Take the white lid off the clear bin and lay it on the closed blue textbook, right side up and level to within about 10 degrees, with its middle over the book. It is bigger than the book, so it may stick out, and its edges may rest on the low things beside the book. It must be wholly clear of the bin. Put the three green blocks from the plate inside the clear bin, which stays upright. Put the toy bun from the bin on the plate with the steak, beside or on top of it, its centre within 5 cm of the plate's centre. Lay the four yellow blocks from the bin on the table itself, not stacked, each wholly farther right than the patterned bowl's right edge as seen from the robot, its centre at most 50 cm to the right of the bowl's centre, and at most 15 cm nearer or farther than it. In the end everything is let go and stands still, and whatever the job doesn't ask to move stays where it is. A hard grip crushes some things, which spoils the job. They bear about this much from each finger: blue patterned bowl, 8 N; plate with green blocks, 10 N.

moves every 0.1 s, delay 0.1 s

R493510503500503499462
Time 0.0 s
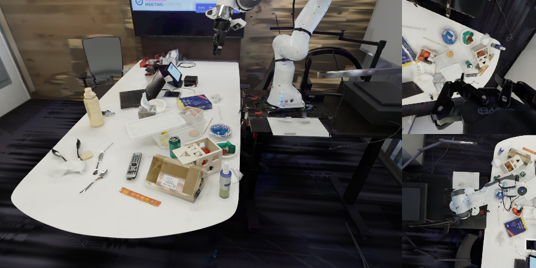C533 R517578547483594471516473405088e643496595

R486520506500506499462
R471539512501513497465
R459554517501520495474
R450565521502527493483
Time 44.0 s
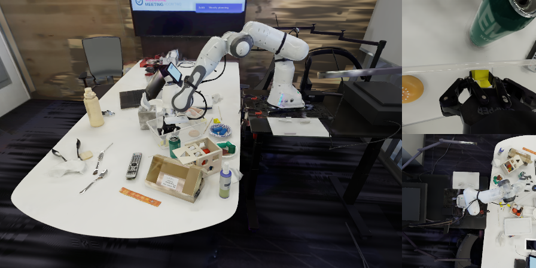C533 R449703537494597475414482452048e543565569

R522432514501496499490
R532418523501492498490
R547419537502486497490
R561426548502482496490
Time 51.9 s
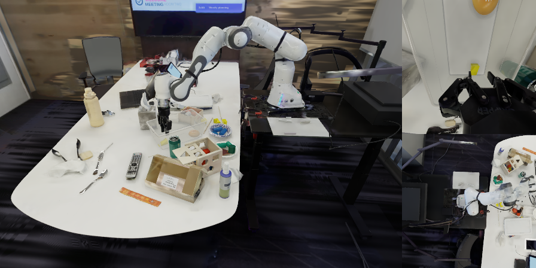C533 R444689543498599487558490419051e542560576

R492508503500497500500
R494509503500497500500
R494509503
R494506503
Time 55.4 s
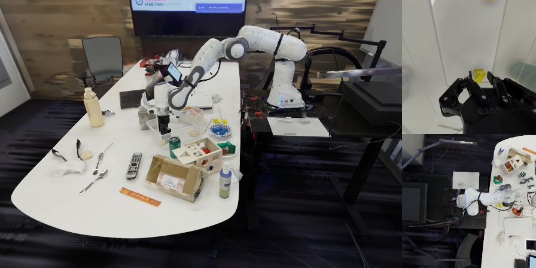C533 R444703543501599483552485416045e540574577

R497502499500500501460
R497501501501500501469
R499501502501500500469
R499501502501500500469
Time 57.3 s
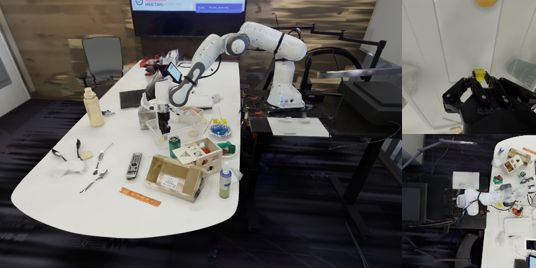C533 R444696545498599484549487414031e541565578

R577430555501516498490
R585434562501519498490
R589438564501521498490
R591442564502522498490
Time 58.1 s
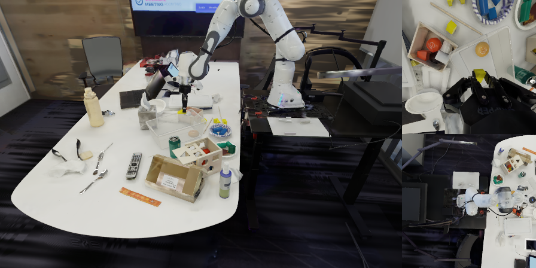C533 R474669581493599488509489401031e559522589

R591479566502525500490
R590491565501524500490
R588500564501523500490
R586510561501521500490
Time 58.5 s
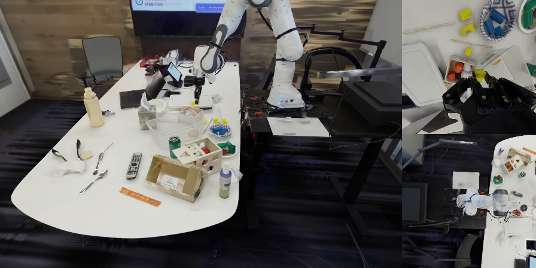C533 R494666603491599492482491402031e568513596

R583518558502519501490
R572536549502516501490
R562553541502514501490
R542566527501509500490
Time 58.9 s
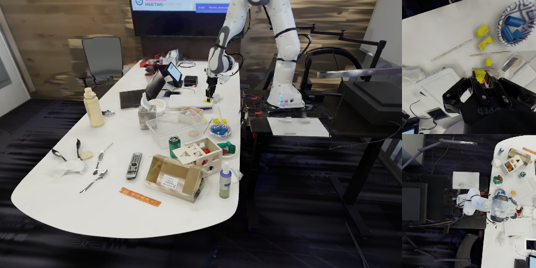C533 R514673623489599496459492409031e570514607

R524572516501506500490
R508564505
R497553499
R493538495500497502490
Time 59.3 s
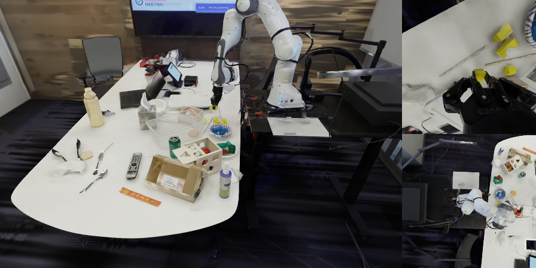C533 R523693631491600499449494414031e562528621

R493526495500496502490
R499515495500496502490
R504508495500495502490
R506501494500495502490
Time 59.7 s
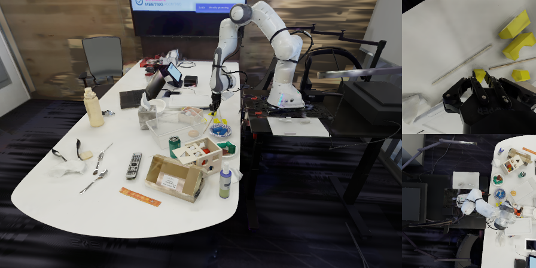C533 R521703631491600499448494415031e557538625

R505497494499495502490
R506497494499495502490
R506496493499495502490
R506496493500495502490
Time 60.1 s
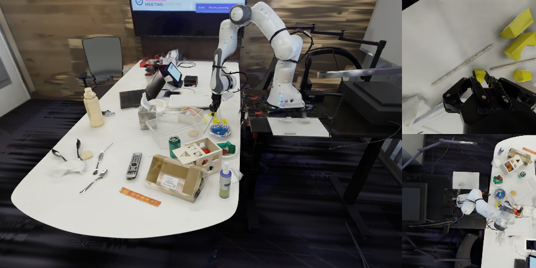C533 R521704631490600499448494415030e557539626

R506496493500495501490
R506497493500496501519
R506497494499497500519
R505497496499498500519
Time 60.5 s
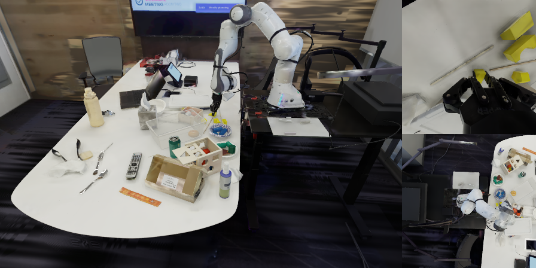C533 R522704630489599498451493413033e557540628

R502497499500499500513
R499496501
R498496501
R498496501
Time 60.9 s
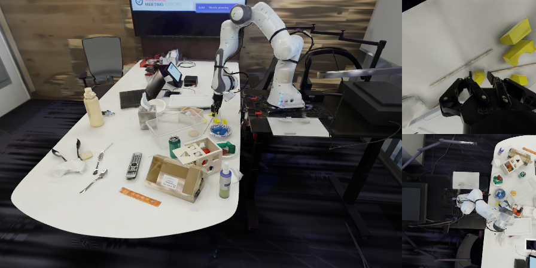C533 R523704629489599498452493412049e558540629

R498497501
R499497501
R499497501
hold
hold
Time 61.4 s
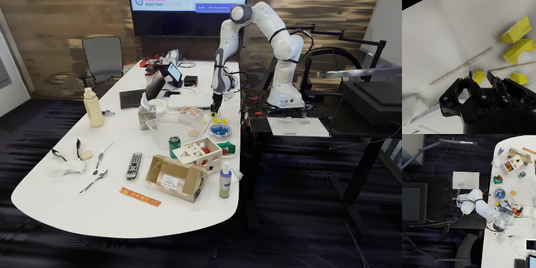C533 R522703629488599498453493412049e558539629

R502500499
R502500499
R502501499
hold
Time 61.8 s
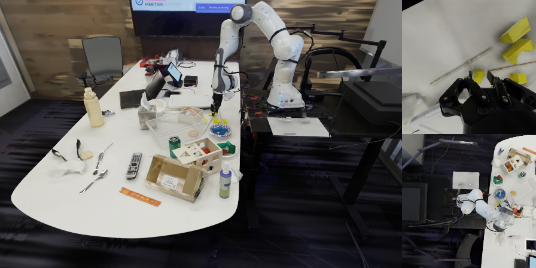C533 R522703629489599498453493412049e558539628

hold
hold
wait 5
R501489499
R502478497
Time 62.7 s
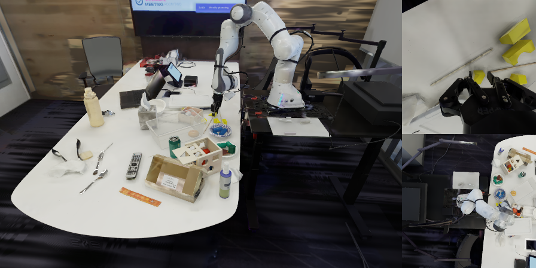C533 R523703629489599498453493412049e558538628

R505456495500501500517
R508437493500500500517
R507424483500493500514
R506417473501486500506
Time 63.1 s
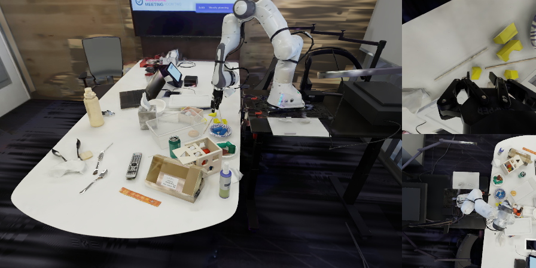C533 R523694628489599498453493412063e562530623

R504428450502477499500
R502441432503471499500
R501459418503463499500
R502473414504458499500
